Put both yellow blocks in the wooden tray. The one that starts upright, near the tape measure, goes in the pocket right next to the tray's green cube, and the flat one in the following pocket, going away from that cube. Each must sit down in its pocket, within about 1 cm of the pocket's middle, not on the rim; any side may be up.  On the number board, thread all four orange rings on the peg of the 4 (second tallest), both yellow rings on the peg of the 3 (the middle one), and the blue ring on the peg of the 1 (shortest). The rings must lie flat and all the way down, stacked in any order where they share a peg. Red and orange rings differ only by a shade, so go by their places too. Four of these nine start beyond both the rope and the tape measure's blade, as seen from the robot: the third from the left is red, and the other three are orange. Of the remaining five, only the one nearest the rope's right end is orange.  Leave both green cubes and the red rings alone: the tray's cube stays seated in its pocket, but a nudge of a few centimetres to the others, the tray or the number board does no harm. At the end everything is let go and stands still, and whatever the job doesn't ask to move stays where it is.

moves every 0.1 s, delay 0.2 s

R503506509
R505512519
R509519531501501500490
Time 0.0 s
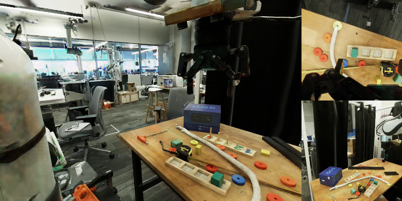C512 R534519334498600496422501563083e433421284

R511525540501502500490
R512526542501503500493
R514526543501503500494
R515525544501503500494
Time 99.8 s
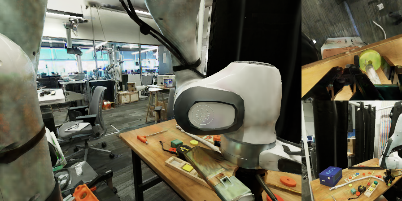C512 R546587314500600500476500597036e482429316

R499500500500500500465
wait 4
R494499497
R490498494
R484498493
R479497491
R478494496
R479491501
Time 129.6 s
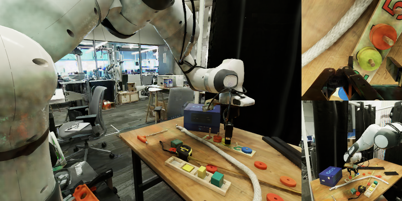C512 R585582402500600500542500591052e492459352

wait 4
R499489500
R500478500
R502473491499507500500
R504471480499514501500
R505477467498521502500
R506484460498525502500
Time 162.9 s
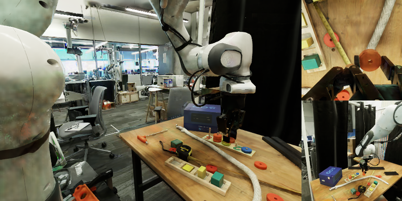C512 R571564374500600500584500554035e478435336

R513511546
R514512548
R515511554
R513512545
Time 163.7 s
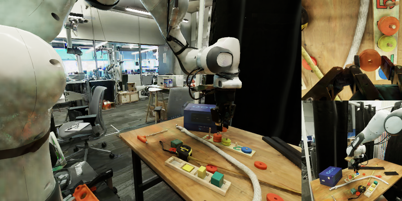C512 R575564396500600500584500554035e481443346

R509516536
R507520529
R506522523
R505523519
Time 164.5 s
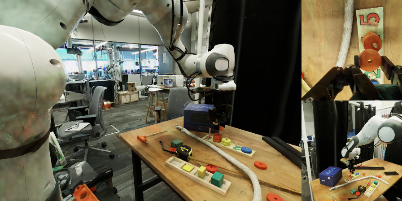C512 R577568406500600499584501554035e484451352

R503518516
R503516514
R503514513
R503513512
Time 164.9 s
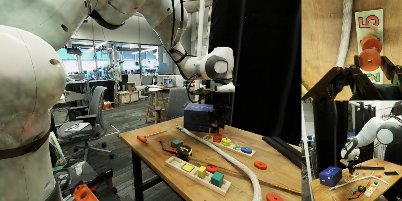C512 R577570407500600498584501554035e485452353

R502513512
R502513512
R502512510
R503509507
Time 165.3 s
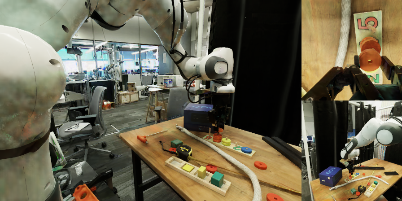C512 R577571408500600499585501553035e485453353

R503505504
R502501501
R501498500
R499497500
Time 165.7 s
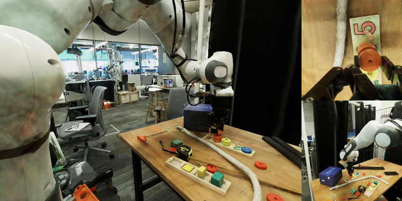C512 R578574410499600499585501552035e486456354

R498497500
R497498499
R497498499
R497498498
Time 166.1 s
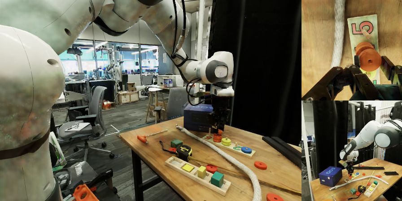C512 R578573411500600500585500552035e487456354

R497498498
R497498498
R497498498
R498499498
R498499498
R498500498
R498500498
R498501499
R499501499
hold
R499501499
hold
R500501500
hold
hold
R500501500
R501502500
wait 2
R501502500
R501502500
R501502501
R501503501
R502503501
R502504501
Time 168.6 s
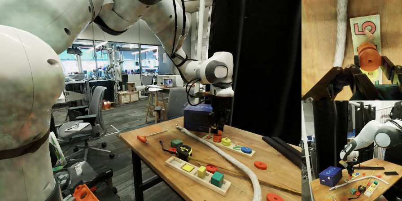C512 R578574410499600499585501552035e486456354

R502504500
R502504500
R502504500
R502504500
R502504500
R502504500
R501503500
R501502501
R502501501
R502500501
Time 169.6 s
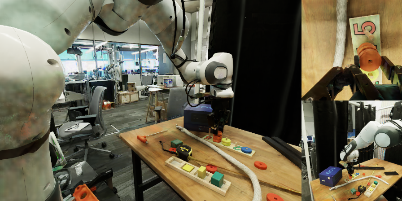C512 R578575410500600499585501552035e487456354

R502499501
R502499501
R502499501
R502499501
R502499501
R501499502
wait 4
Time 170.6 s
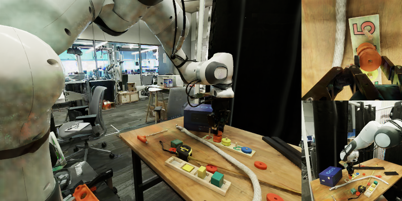C512 R578575410500600500585500553035e487456355

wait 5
R500502500
R501504500
R501505500
R500505499
R500503499500500500517
R500501499501500500517
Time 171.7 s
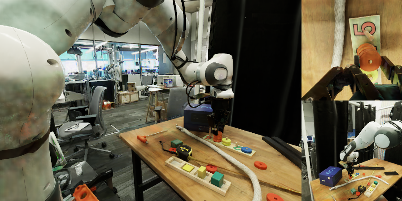C512 R578576410500600499585501553035e487457355

R500500499501500500517
R500500499501500500511
hold
hold
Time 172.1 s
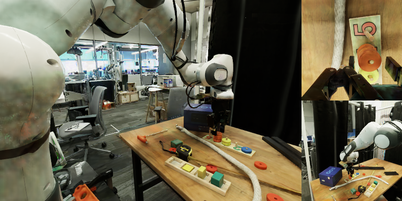C512 R578576410499600500585501552052e487457355

hold
hold
hold
hold
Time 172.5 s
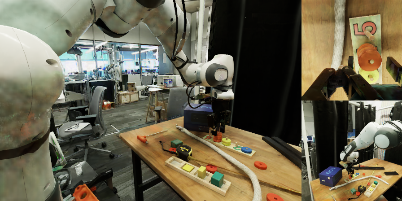C512 R578577410499600500585501552053e487457355

hold
hold
hold
hold
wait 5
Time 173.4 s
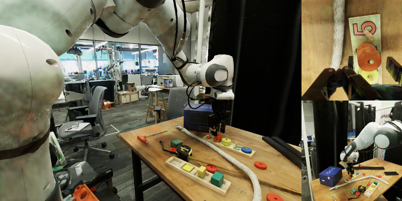C512 R578577410500600500585500552053e487457355

hold
hold
hold
hold
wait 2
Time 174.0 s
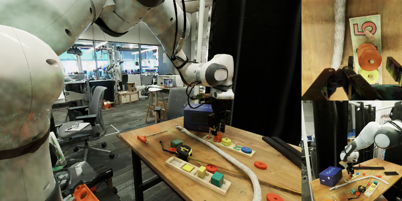C512 R578576410499600500585500552053e487456354

R501491500
R501481500
R500464497499500500511
R499450492499500500511
R497443479498499500518
R494442468497499500510
R492458463496499501519
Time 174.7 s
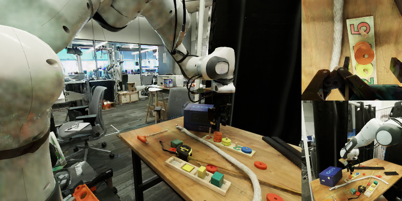C512 R579565411500600503585498552064e485451351

R490474465496500501511
R491488469496500501510
R493496475495499500500
R495498479496499500500
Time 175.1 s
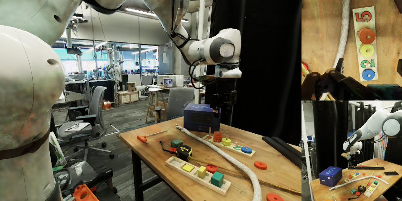C512 R578554402500600504585498552083e482444345

R497497483496499499500
R499496484496500499500
R501495485496500498500
R501495485497500498500
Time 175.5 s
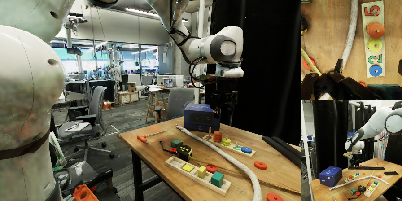C512 R576554398498600503585500552083e481441343

R502495488497499498500
R502496490497499498500
R503497493497499498500
R504498494497500498500
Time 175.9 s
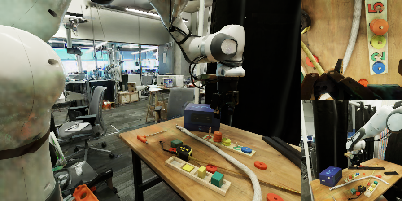C512 R576553396498600503585501552083e480440342

R504498495497500498500
R505498495497500498500
R504498496497500498500
R503499498
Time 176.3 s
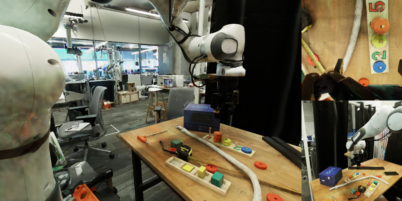C512 R576553395498600502585501553083e480439342

hold
hold
hold
hold
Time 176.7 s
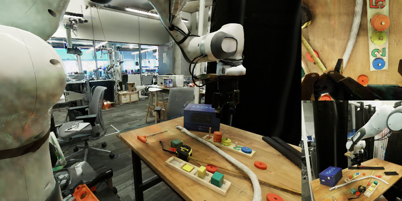C512 R576552394499600500584500554083e480439342

hold
hold
hold
hold
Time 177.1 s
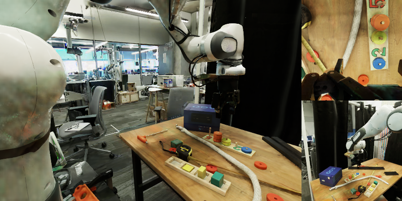C512 R577552394500600500585500553083e480439342

hold
hold
hold
hold
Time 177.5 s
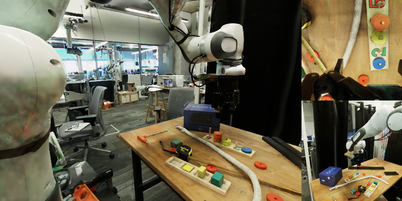C512 R577552394500600500585500553083e480439342

hold
hold
hold
hold
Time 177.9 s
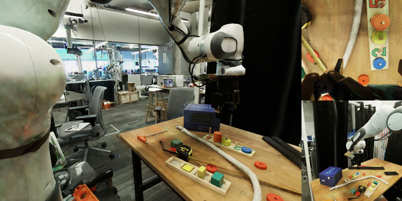C512 R576553394499600500585501553083e480439342

done
